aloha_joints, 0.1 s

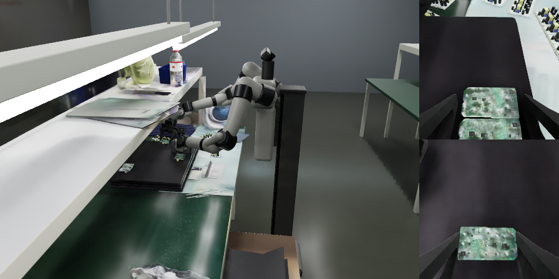R joints -32 38 -35 -83 -3 1 -57, 551 -127 106, 22 61 -76, 97 -3 26, 53. L joints -21 29 -45 -94 9 11 -49, 433 -78 76, 0 -85 -53, -100 0 1, 67. Camera 30 1851 855, 12 -93 -34, -99 -13 0
[-0.364, 0.507, -0.785, -1.645, 0.152, 0.197, -0.858, 0.74, -0.551, 0.672, -0.609, -1.443, -0.048, 0.014, -0.988, 0.59]

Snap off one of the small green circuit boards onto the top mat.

[-0.361, 0.543, -0.774, -1.656, 0.165, 0.177, -0.872, 0.76, -0.574, 0.460, -0.497, -1.163, -0.201, -0.157, -0.985, 0.14]
